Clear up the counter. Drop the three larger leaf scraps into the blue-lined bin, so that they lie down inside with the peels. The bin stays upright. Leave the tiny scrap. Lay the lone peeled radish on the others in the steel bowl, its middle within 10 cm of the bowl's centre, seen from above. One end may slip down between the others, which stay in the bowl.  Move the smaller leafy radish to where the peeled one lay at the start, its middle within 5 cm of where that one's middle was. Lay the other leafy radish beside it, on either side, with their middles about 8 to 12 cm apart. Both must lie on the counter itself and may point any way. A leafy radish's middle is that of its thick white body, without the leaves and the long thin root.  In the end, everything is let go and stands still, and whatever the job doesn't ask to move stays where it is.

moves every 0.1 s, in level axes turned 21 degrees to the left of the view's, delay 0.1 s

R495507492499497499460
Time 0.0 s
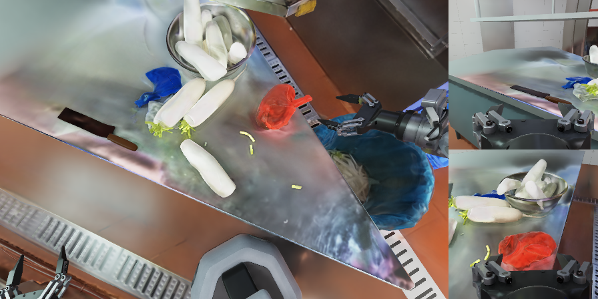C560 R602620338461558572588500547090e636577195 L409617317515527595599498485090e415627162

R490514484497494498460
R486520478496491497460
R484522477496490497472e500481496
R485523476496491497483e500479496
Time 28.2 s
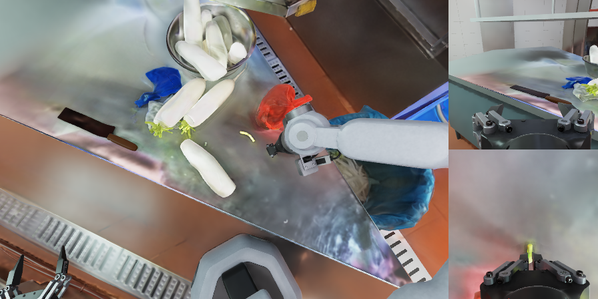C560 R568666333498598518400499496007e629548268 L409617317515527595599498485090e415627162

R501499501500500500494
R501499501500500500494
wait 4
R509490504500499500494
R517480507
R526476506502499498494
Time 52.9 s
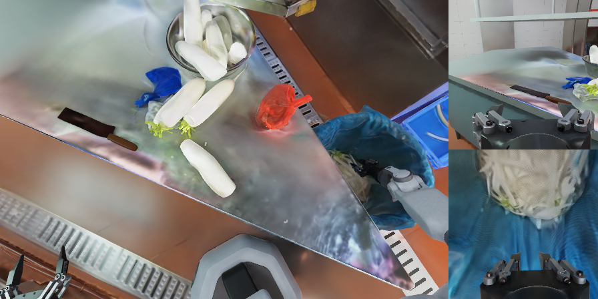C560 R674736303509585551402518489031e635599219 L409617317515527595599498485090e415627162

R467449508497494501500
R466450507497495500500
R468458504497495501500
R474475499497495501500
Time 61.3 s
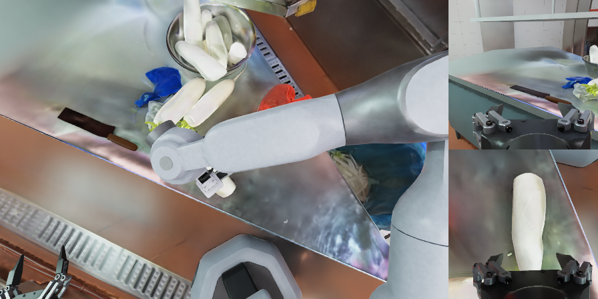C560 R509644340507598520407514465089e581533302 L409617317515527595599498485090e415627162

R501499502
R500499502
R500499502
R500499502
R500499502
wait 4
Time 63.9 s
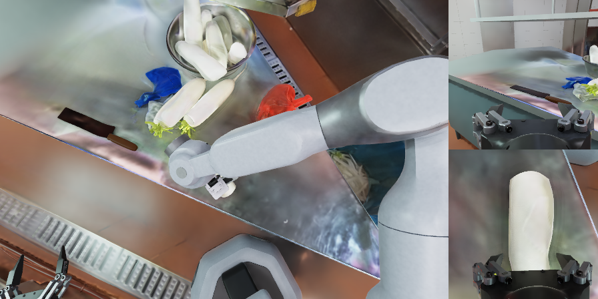C560 R512661341507597521407514465079e581541305 L409617317515527595599498485090e415627162

R500502498499499500460
R500502498499499500460
R500502498500500500460
R500501498500500500460
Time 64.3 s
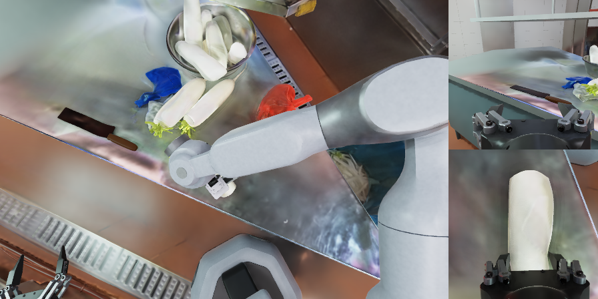C560 R512661341507597521407514465065e581541305 L409617317515527595599498485090e415627162

R500501498
R500501498
R500501498
R500501498
R500501498
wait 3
R498488500503497500490
R496474502506494500490
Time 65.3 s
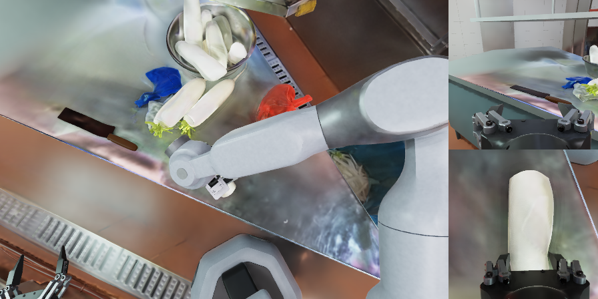C560 R512661339506597522408514464065e582539304 L409617317515527595599498485090e415627162

R498453512512493499490
R502440520517492499490
R511447523517494498490
R520458523515497497490
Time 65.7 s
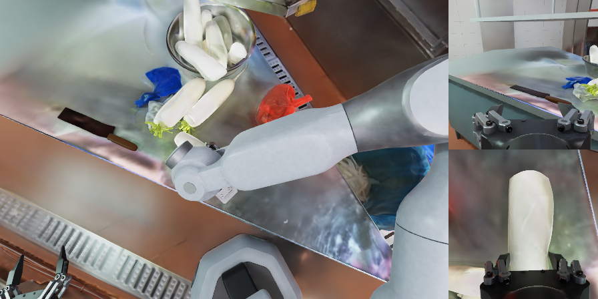C560 R513643345505592540413524458065e586532299 L409617317515527595599498485090e415627162

R525470523513500497490
R526475522511502497490
R527480522510502497490
R527480523511502497490
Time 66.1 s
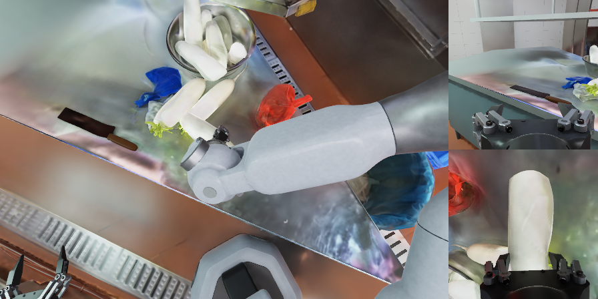C560 R524634353510584553414534462065e593528294 L409617317515527595599498485090e415627162

R529481523511503497490
R528481522511503497490
R528481524511502497490
R527481524510501497490e507491489
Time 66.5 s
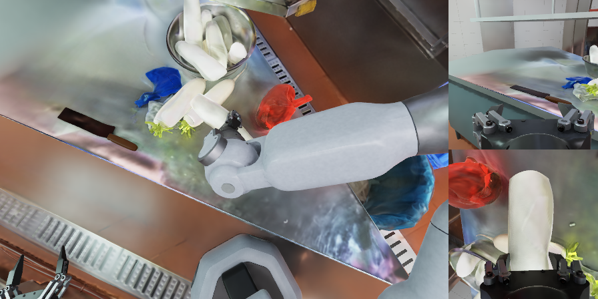C560 R536629361515576563415543469065e598528291 L409617317515527595599498485090e415627162

R526480525510502496490e505490490
R526479527511501496490
R525480529511500496490
R525480529510500495490
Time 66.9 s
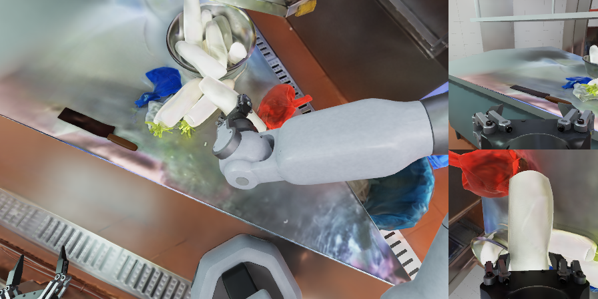C560 R546624370519566572418551475065e601526288 L409617317515527595599498485090e415627162

R522480531510500495490e501495496
R522480532510499495490
R520479534510498494490
R520479534510498493490
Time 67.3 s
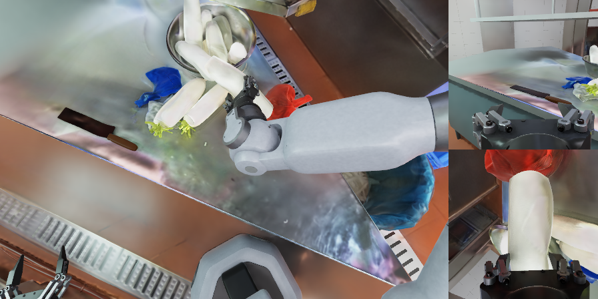C560 R554619381522556580423560479065e602526287 L409617317515527595599498485090e415627162

R519480535509497493490
R517483535508497493490
R515483537508496492490
R513483537508495491490
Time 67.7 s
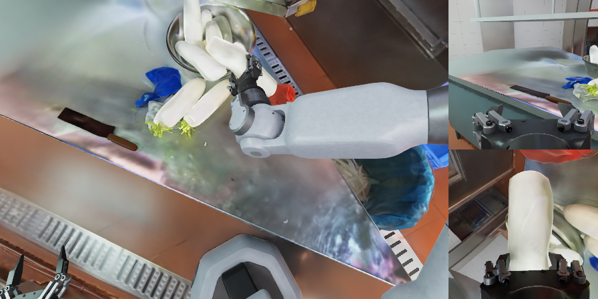C560 R560615394522546586431570481065e602527287 L409617317515527595599498485090e415627162

R512482537508495491490
R512482538508495491490
R511483539508496492490
R511484539507496493490
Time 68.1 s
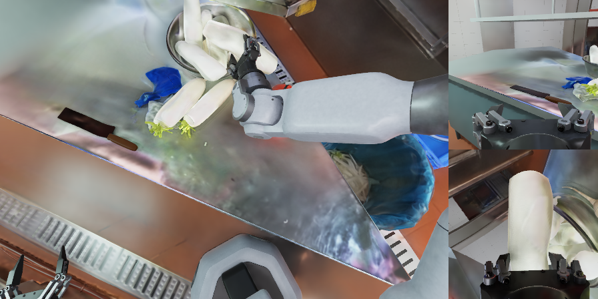C560 R564612408520536591442579482065e598528291 L409617317515527595599498485090e415627162

R508487540505497493490
R507488541505498494490
R503492540503499495490
R503496539501501497490
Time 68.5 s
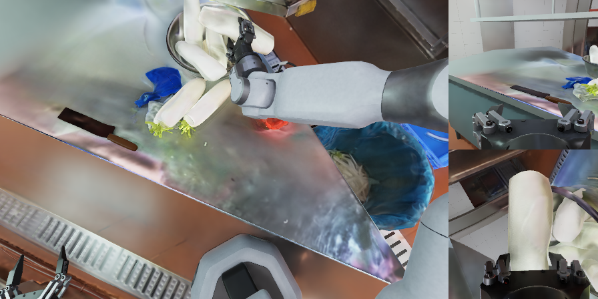C560 R566612422519532593450584481065e592531296 L409617317515527595599498485090e415627162

R500499539500502498490
R498501538499503499490
R496504536497504501490
R495504535497505502490
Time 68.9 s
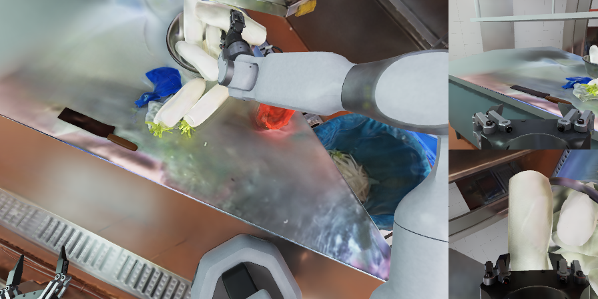C560 R565619435522538590450583477065e583537303 L409617317515527595599498485090e415627162

R498495524500503501490
R498495521500503500490
R498499522499504501490
R495496519
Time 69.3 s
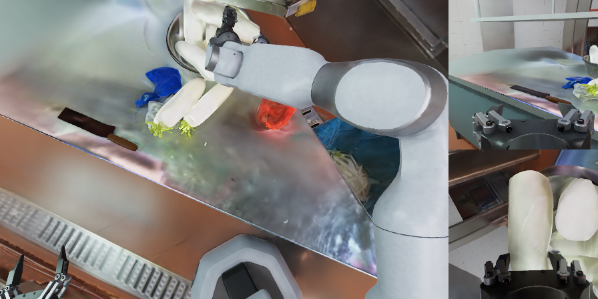C560 R564624442526544586448581474065e576543307 L409617317515527595599498485090e415627162

R498493517500502501490
R500494517499503500490
R497492516
R498492513501501501490
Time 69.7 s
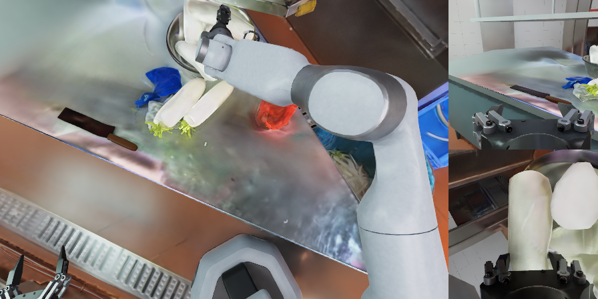C560 R562626447528547584447580473065e570547310 L409617317515527595599498485090e415627162

R500492511
R500490511502502500490
R498490510
R498491510501501501490
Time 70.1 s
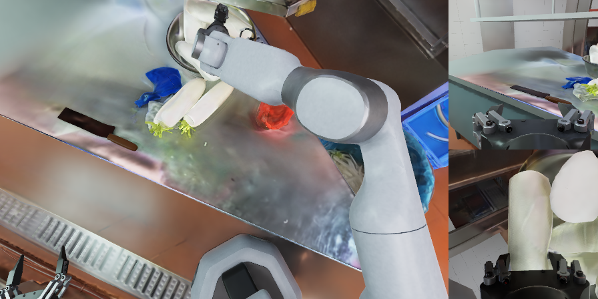C560 R562628449529548583446580473065e567550311 L409617317515527595599498485090e415627162

R499491510
R500490510
R499490507
R500488505
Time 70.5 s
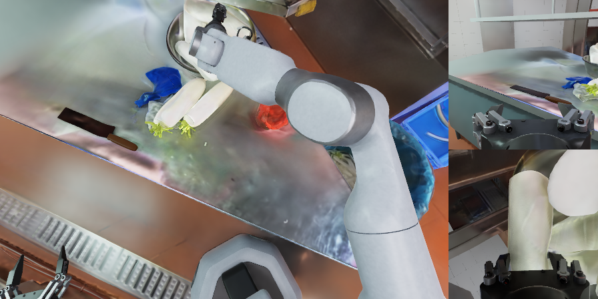C560 R562629451529549582445579472065e566552312 L409617317515527595599498485090e415627162

R500487505
R500487505
R500487505
R500488505
R500491503
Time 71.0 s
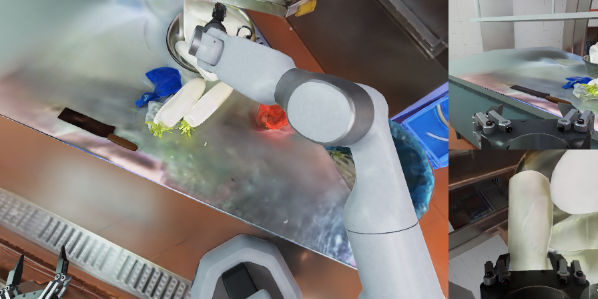C560 R562627451529548583445579473065e565552312 L409617317515527595599498485090e415627162

R499496502
hold
hold
hold
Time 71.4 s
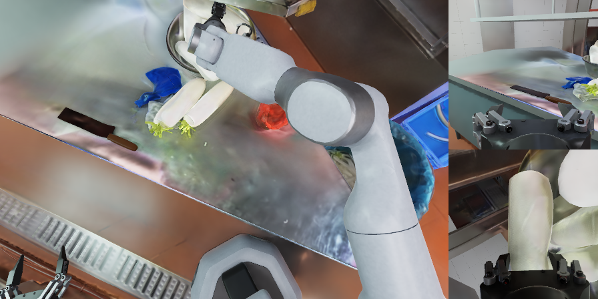C560 R562626452529547583445579474065e565552312 L409617317515527595599498485090e415627162

hold
R500504500
R500507500
R500507499
R500507499
R500507500
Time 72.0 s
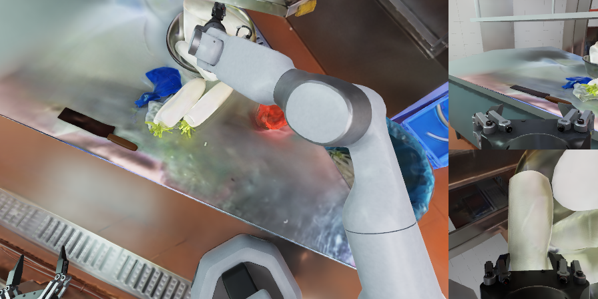C560 R562628452529547583445579474065e565553312 L409617317515527595599498485090e415627162

R500508500
R500506500
R501506500
R501506500
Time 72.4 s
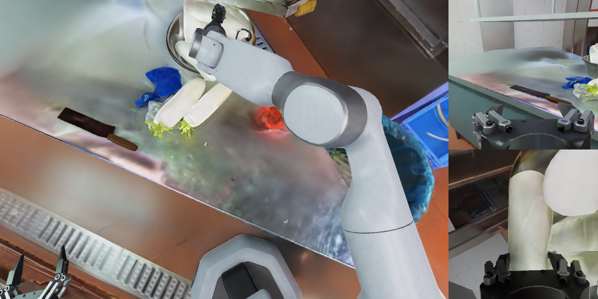C560 R562631452529547583445579474065e565555312 L409617317515527595599498485090e415627162

R500507500
R500507500
R500507500
R500509499
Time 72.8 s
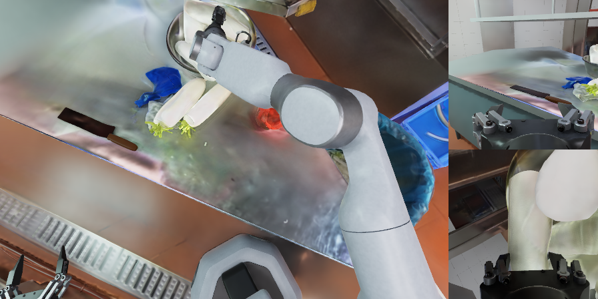C560 R562632452529547584445580475065e565557312 L409617317515527595599498485090e415627162

R499511498e503510501
R499513497e504510501
R499515496
R500500500500500500490
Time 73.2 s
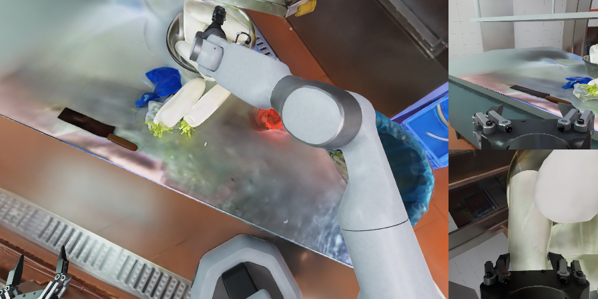C560 R562632453529545584445580476065e565559313 L409617317515527595599498485090e415627162

R500500500
hold
hold
R501498500500500500516
R503495501500500500516
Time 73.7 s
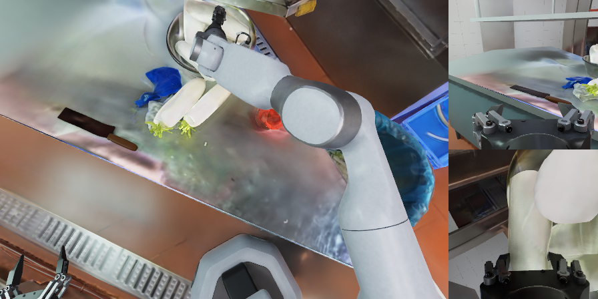C560 R562632453529545584445580476065e565559312 L409617317515527595599498485090e415627162

R503495501500500500514
R503502499499500500505
R502507497
R501506497
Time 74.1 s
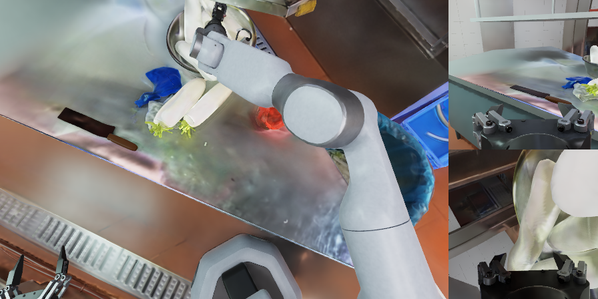C560 R563629454529544585446581477080e565558312 L409617317515527595599498485090e415627162

R501506497
R501506497
R501506498
R500504498
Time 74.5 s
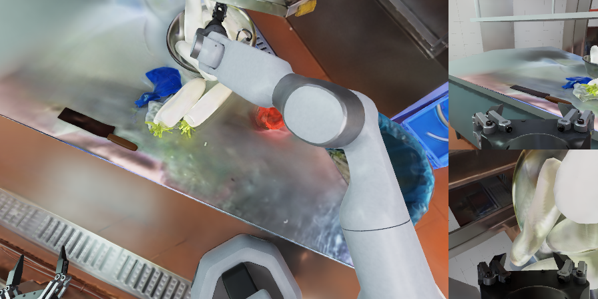C560 R563630454529544585446581476080e566558312 L409617317515527595599498485090e415627162

R500503499
R500503499
hold
hold
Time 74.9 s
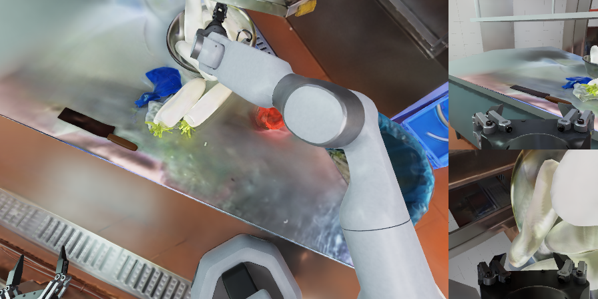C560 R563631454529545584446580476080e566557312 L409617317515527595599498485090e415627162

hold
hold
R497491490
R493482481
R482479488500501502500
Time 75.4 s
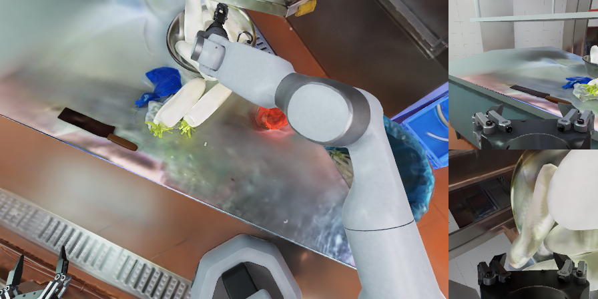C560 R563628450530545584446581476080e566555312 L409617317515527595599498485090e415627162

R473484498500501503500
R467485502
R468482503501500502500
R466482500500498502500
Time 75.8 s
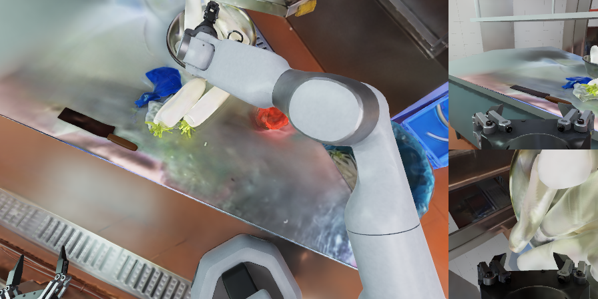C560 R552623449530546583443579476080e564550311 L409617317515527595599498485090e415627162

R465485496498495501500
R466490490496491500500
R466493487495489499500
R468496483493487498500
